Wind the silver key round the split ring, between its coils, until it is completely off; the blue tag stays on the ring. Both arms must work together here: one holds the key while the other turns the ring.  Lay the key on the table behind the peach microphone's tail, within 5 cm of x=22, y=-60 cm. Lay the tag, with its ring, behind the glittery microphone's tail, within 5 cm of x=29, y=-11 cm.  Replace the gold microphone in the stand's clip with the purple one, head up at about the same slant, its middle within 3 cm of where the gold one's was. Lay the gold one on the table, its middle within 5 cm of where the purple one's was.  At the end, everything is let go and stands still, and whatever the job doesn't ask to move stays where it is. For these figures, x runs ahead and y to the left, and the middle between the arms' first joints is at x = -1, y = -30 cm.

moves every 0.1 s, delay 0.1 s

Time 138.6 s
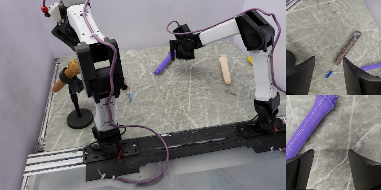C541 R546653506496559581600496508067 L432600447459568561550461577055

R478500522505520501500 L485475471507485498500
R484500517504518500500 L489478476507488498500
R489500512504516500500 L492482480506490498500
R492498509504513499500 L493485483505492499500
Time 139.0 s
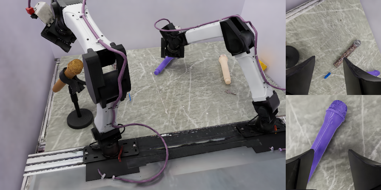C541 R538655514506558581600497495067 L426595438452567557536456582055

R494497507505512499500 L495486487504493499500
R495496506505510499500 L497486490504495500500
R497495503505509500500 L499487495504497500500
R497495502505508500500 L499487495504497501500
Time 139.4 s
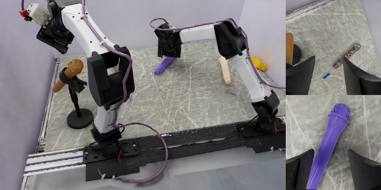C541 R535657517512558581599497488067 L424594433449567554529454584055

R496495503505508500500 L498486495504497501500
R493494505505508500500 L497486493504496501500
R492495505505508500500 L497485492505496501500
R495496502505507499500 L498486494504497501500
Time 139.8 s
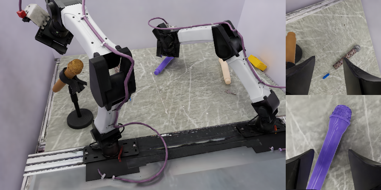C541 R534657519514558580599497485067 L423594431448567553525453585055

R498495500505506499500 L500487497504499501500
R500494499505505499500 L501489500503500501500
R499492500506505500500 L501490501503500501500
R499492500506505500500 L501490501503500501500
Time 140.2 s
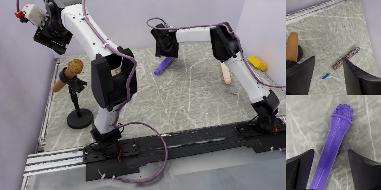C541 R533658519515559580599496484067 L423593430446567552523452585055

R498492500506505500500 L501489501503500501500
R498493501505504500500 L501490502503501501500
R499494501504503500500 L501493501
R501496502503502500500 L501498501
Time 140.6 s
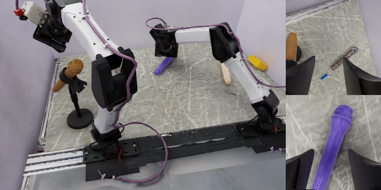C541 R532656518517556581598496481067 L423591430446565553524451584055

R502499502
R501500502
hold
hold
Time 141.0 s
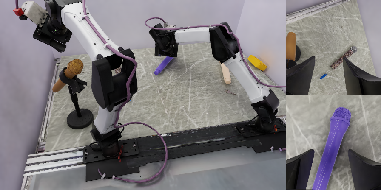C541 R533655519519554582598496479067 L423590430446565554524450583055

hold
hold
R501502500
R501502499
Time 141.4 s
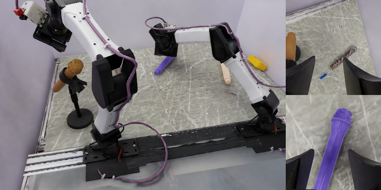C541 R532655519519553582598497479067 L423590430446565554524450583055

R501502499
R500508501
R499513503499501500500
R498521503
R498524504
R497517505
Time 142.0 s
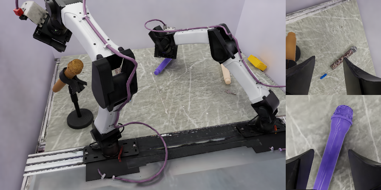C541 R532660519520554582598496479067 L423590430446565554524450583055

R497510504
R498506504
R498506503
R500510502
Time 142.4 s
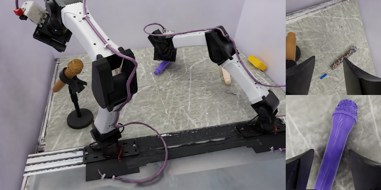C541 R531663520519554582598496479067 L423590430446565554524450583055

R502512500
R502514500
R502514500
R502512500
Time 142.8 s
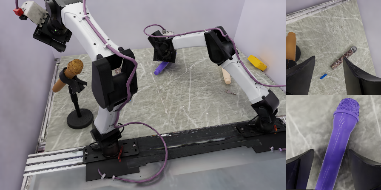C541 R531665520519554582598497479067 L423590430446565554524450583055

R502510500
R503507499
R502506500
R502506499
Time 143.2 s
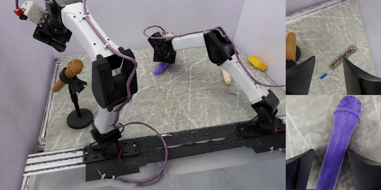C541 R531666520519554582598497479067 L423590430446565554524450583055

R502505499
R502505499
R502504500
R502503500
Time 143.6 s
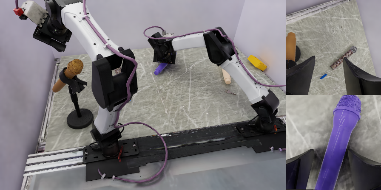C541 R531667520519554582598498479067 L423590430446565554524450583055

R501502500
R501500500
hold
R501500500500500499460 L499501498500499500500
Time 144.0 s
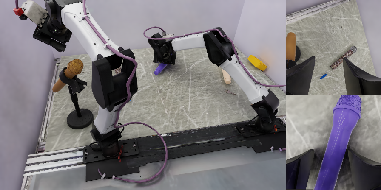C541 R531668520519554582598498479067 L423590430446565554524450583055

R501500499499500499460 L499500497
R501500499499500499460 L498500493501497499500
R501500499499500499467 L498499490501495499500
R500499499499500499468 L497499484502493498500
